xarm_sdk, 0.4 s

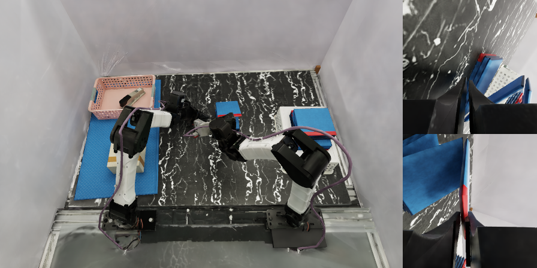R 387 -85 131, 93 6 -37, 37 1 93, 8. L 467 19 24, 52 -59 -61, 44 -43 79, 0. Camera -200 -12 960, 52 4 -85, 0 -100 -5
right.set_servo_cartesian([386.9, -84.9, 130.9, 111.7, -0.5, 93.6])
right.set_gripper_position(74)
left.set_servo_cartesian([466.6, 18.8, 24.0, 127.9, 2.1, 43.1])
left.set_gripper_position(0)

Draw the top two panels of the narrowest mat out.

right.set_servo_cartesian([355.3, -85.2, 167.1, 112.0, 0.1, 94.4])
right.set_gripper_position(0)
left.set_servo_cartesian([480.2, -30.5, 53.8, 124.2, 0.0, 42.8])
